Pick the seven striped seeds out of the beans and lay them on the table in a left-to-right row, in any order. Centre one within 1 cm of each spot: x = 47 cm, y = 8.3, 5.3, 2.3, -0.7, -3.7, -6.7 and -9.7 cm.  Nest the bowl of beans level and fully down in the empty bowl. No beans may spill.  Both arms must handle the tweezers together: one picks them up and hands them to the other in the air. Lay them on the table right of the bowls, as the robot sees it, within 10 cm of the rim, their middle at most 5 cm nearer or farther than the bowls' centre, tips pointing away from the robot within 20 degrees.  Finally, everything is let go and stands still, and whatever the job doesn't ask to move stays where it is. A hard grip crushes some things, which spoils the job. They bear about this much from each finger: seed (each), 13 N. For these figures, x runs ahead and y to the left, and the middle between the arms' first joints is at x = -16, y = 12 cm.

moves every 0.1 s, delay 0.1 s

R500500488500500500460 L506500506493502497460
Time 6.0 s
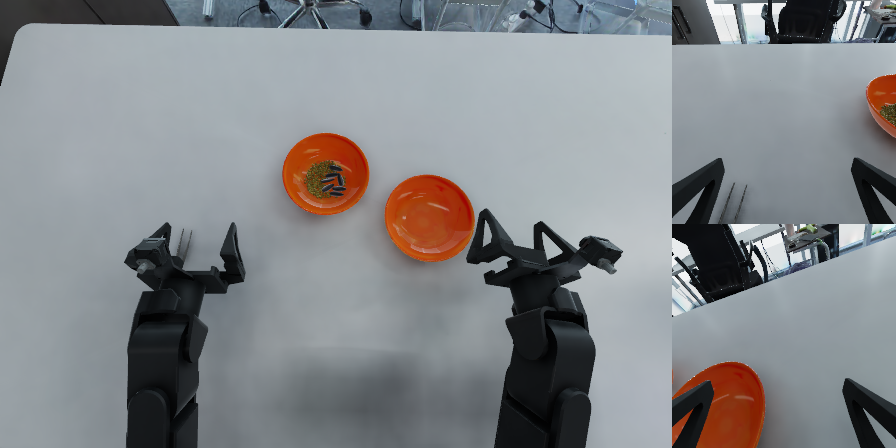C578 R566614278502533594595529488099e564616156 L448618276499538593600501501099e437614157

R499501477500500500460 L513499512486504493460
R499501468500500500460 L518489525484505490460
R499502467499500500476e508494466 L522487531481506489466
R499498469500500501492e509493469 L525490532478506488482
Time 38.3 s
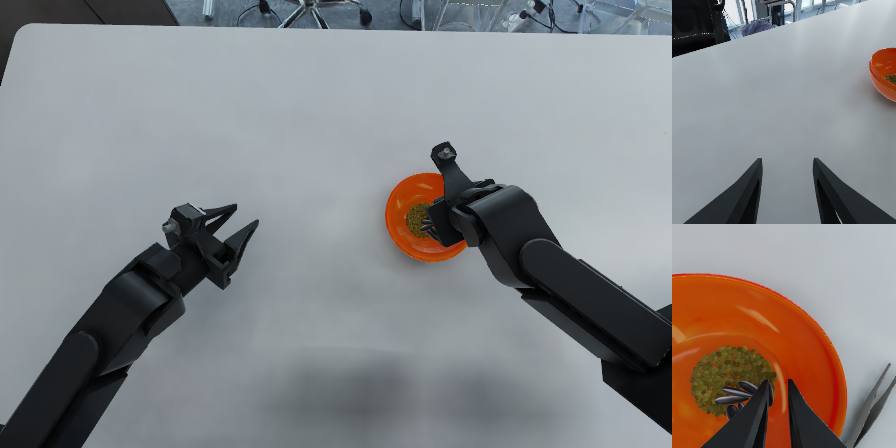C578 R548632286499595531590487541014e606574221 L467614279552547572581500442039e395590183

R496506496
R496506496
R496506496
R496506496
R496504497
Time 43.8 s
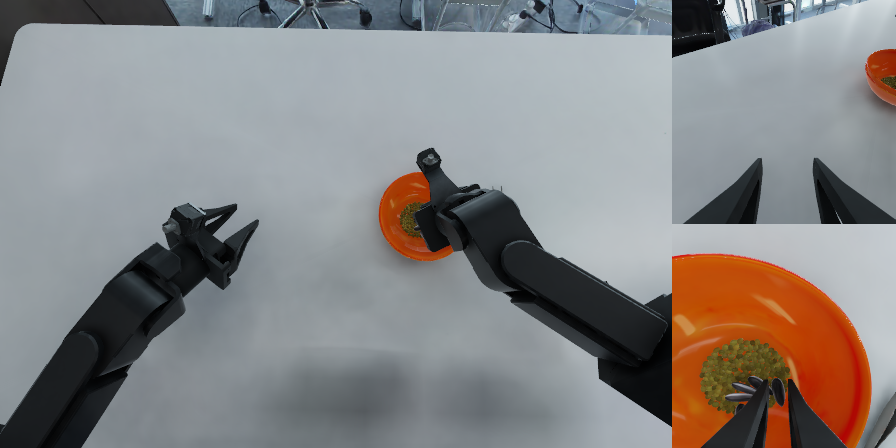C578 R543633284499596529590488542014e604571226 L467614279552547572581500442039e395590183

R502495505
R502495505
R501494505
R501494505
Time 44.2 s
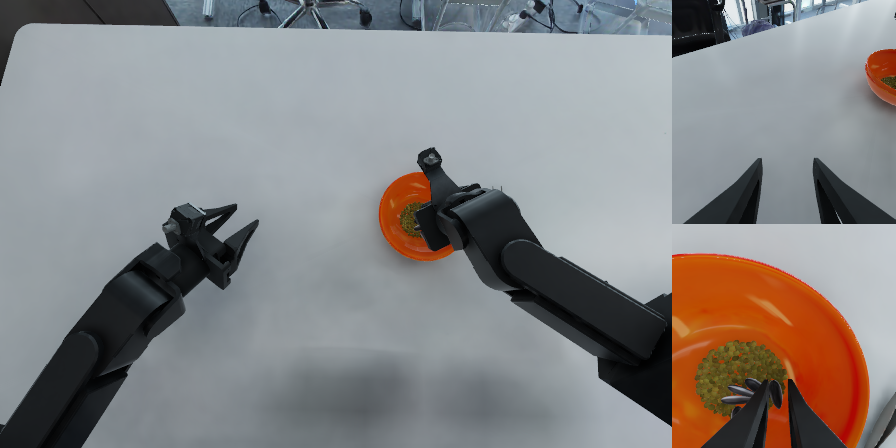C578 R543633285499596529590488542014e604571226 L467614279552547572581500442039e395590183

R501496503
R501496502
R500496502
R499497502
R499497501
R500497501
R499498501
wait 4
R500501500
R500503501
R499503501
R500504501
R500504501
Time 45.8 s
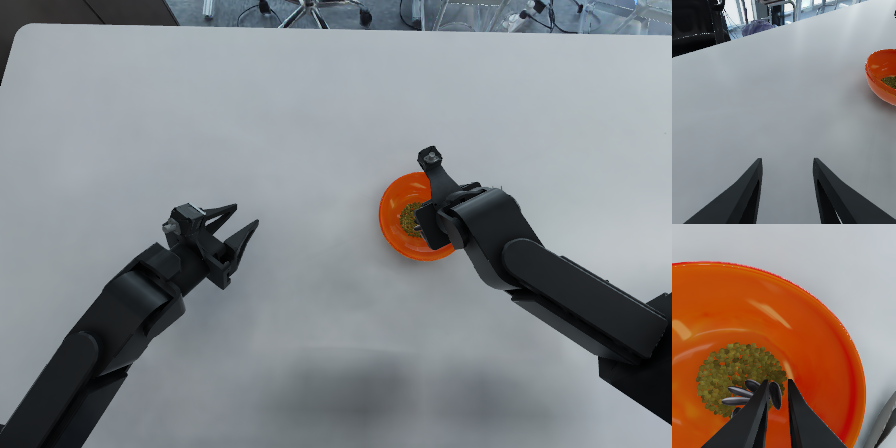C578 R543633285499595530590488542014e604571226 L467614279552547572581500442039e395590183

R500504500
R498503500
R498502500
R498502499
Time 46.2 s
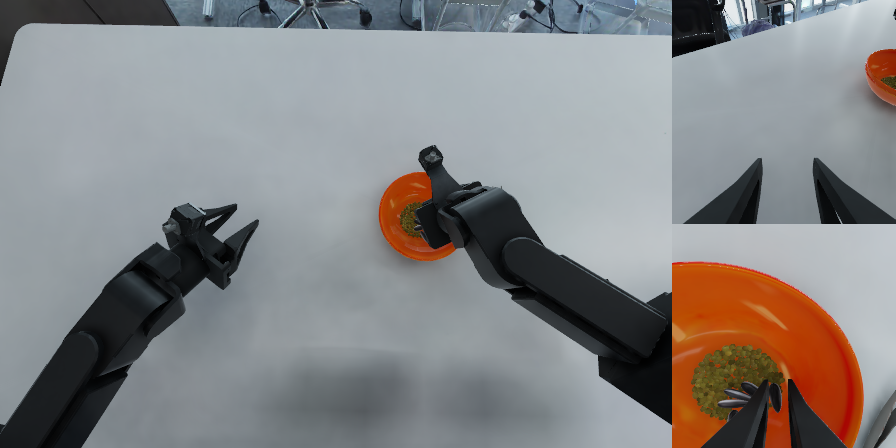C578 R544633285499596530590488542014e604571226 L467614279552547572581500442039e395590183

R498502499
R498502499
R499502499
R499502499
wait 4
R501501499
R501503498
R501502499
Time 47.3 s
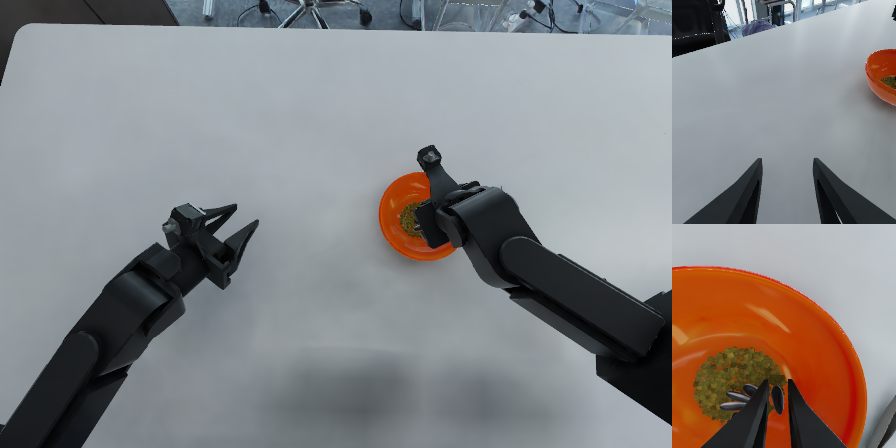C578 R543633286499595530590488542014e604571226 L467614279552547572581500442039e395590183

hold
R502500500500501500494
R502500500500501500494
hold
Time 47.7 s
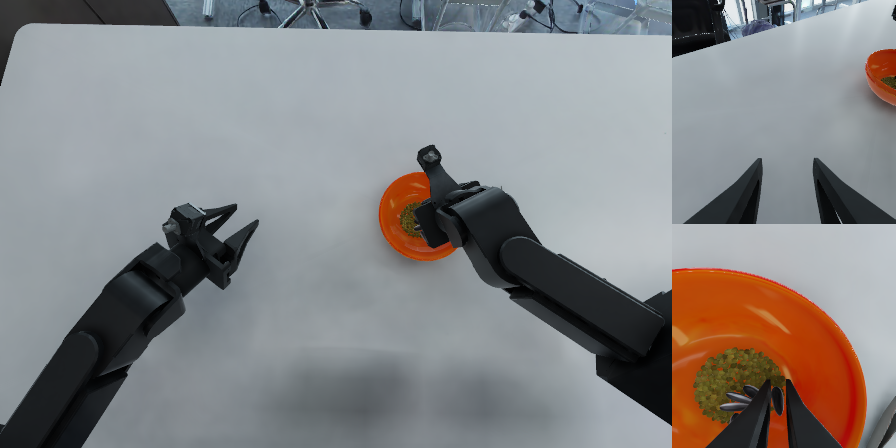C578 R543633286499595530590488542007e604571226 L467614279552547572581500442039e395590183

hold
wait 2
R501497499
R501494500
R500488499
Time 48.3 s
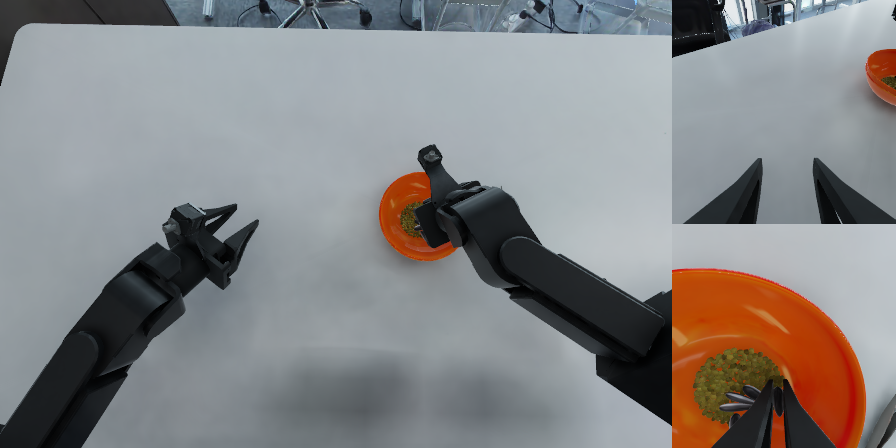C578 R543633285499596530590488541007e604571226 L467614279552547572581500442039e395590183

R499483497
R499474493
R502465491
R502471498504498500500
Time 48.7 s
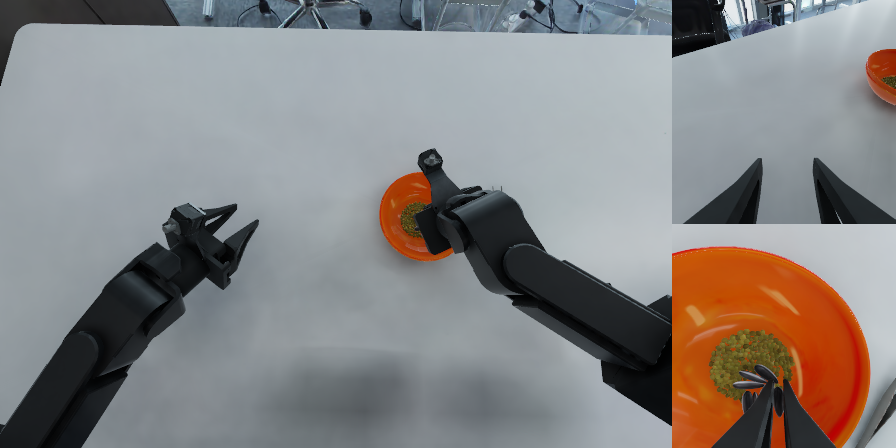C578 R543628281500597526591489541007e605569226 L467614279552547572581500442039e395590183

R499483503504498501500e505488503
R500493502e502492503
R503494502
R503496501
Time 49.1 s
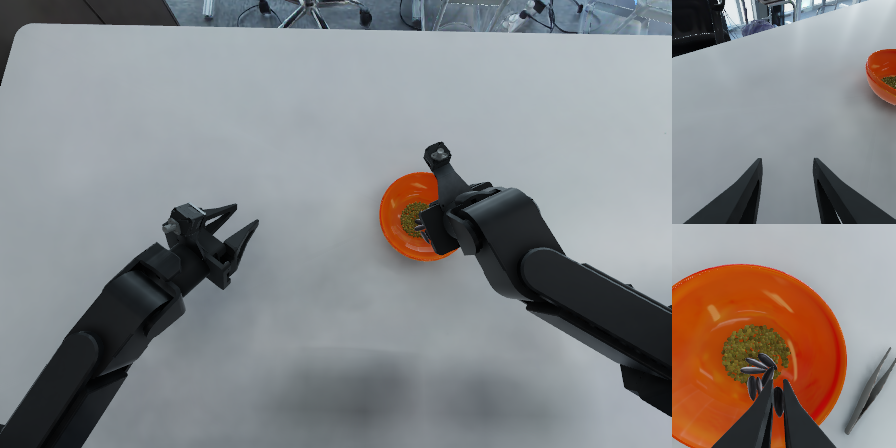C578 R543624282498596529590489541007e607567226 L467614279552547572581500442039e395590183

R503496501
R502496501
R500497501
hold
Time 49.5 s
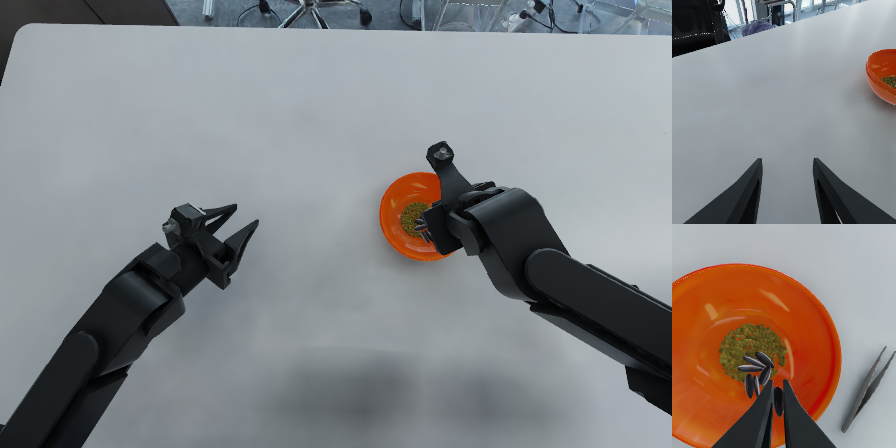C578 R543624282499596529590489541007e607566226 L467614279552547572581500442039e395590183

hold
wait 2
R493488511499500501500
R487477522498500502500
R474480545500501503500
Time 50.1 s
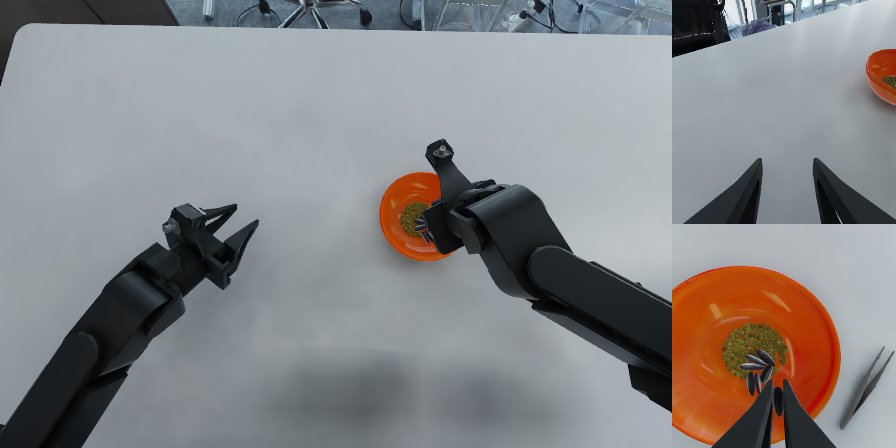C578 R542620284498596528590489543007e604564230 L467614279552547572581500442039e395590183

R462493557500502503500
R460503559498503503500e443490536
R465504559497504503500e441486533
R472502562498504501500
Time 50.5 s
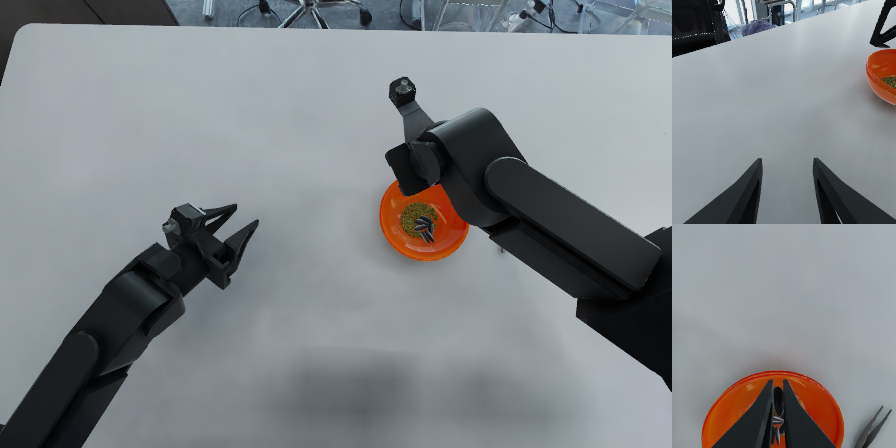C578 R526616306492596528590494544007e587559241 L467614279552547572581500442039e395590183

R470506558497504501500
R480522541496505501500
R490535527496506501500
R503545511496506500500
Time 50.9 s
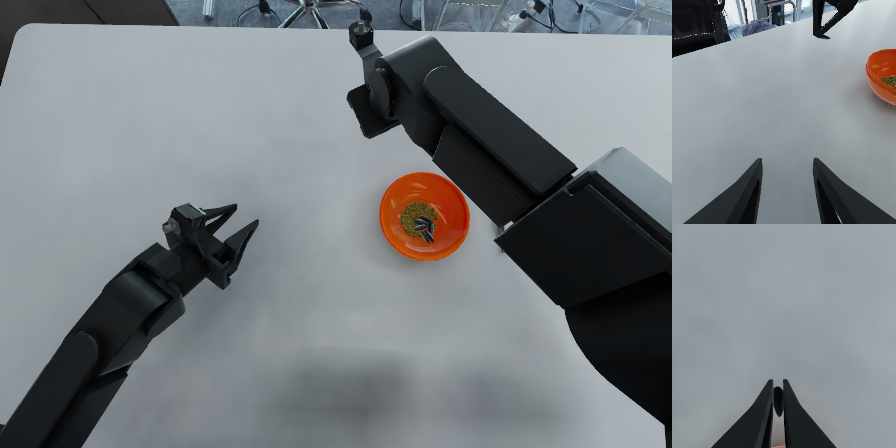C578 R515620325490596528589497545007e565554249 L467614279552547572581500442039e395590183

R507547501496505500500
R505539495496503500500
R501530491495503500500
R497518493497502501500
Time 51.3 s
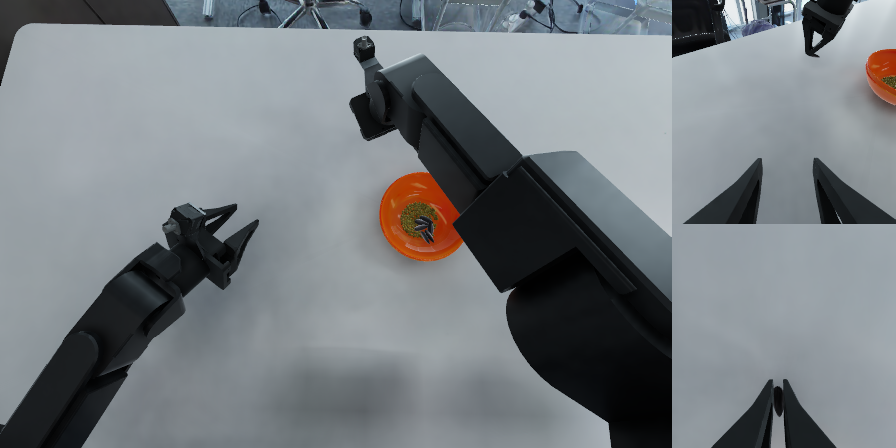C578 R518632326490596526591498542007e555555250 L467614279552547572581500442039e395590183

R496514495
R495511494
R494509494
R493508494
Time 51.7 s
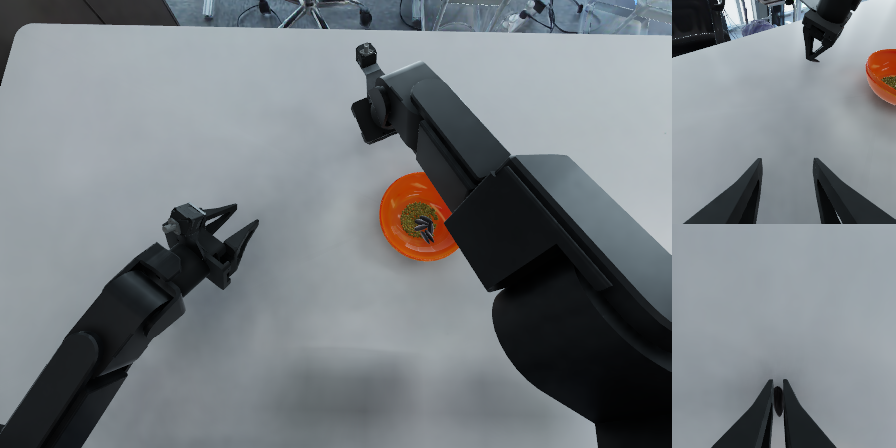C578 R519634327491596526591498541007e553555249 L467614279552547572581500442039e395590183

R493507494
R493506494
R493506494
R494506495
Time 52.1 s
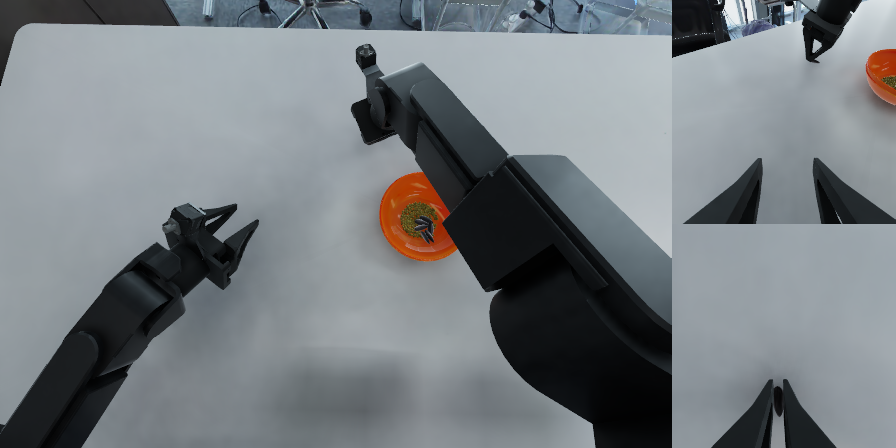C578 R518635326490596526591498541007e552555249 L467614279552547572581500442039e395590183

R496504496
R500502498
hold
hold
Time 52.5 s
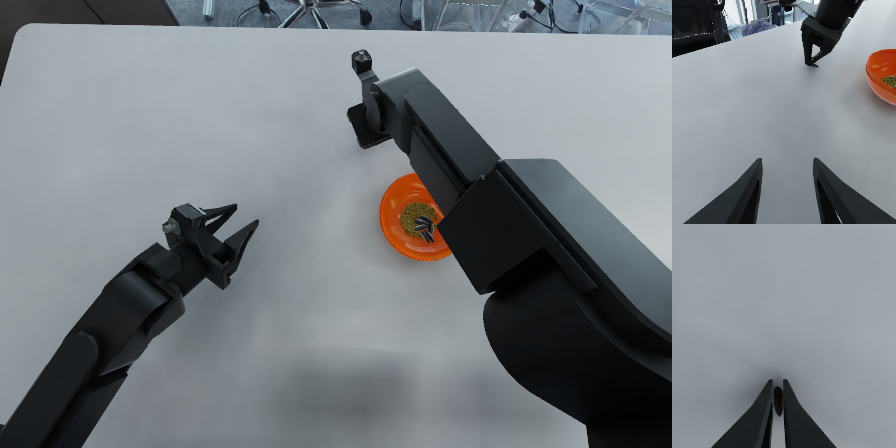C578 R517636325490596525591499541007e551556249 L467614279552547572581500442039e395590183

hold
hold
R500499501500500500508
R499499501500500500509
R500499501500500500506
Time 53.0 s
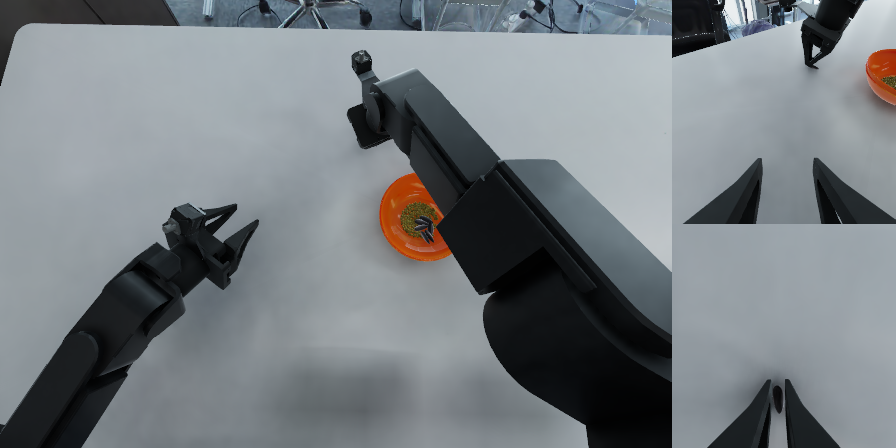C578 R517636325490596525591499541014e551556249 L467614279552547572581500442039e395590183

R501499501
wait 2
R501490501
R501481500500501500500
R497463501502503501500
